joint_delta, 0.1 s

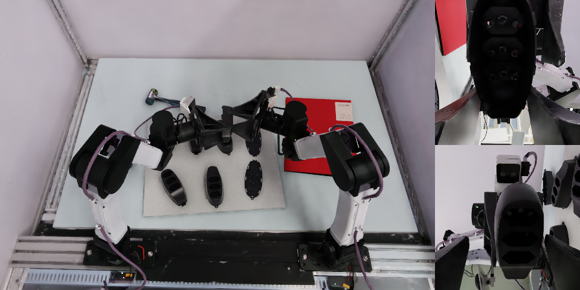R joints 21 112 50 62 -47 89, 367 -12 170, 38 93 -1, 0 -1 -100, 87. L joints -23 109 41 65 46 -90, 329 14 160, 36 -93 -3, 5 -1 100, 51. Camera -160 21 945, 49 1 -87, 2 -100 0

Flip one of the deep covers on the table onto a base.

R500500500500500500499 L495503513518485503458
